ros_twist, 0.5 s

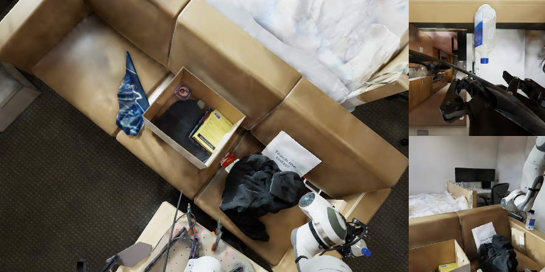R 455 -418 450, -8 -94 -33, 100 -9 1, 85. Camera 411 292 1505, 6 4 -100, 55 -83 0

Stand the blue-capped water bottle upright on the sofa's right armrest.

twist: {linear: {x: 0.001, y: -0.001, z: 0.001}, angular: {x: 0.00, y: 0.00, z: 0.00}}
gripper: {position: 0.085}
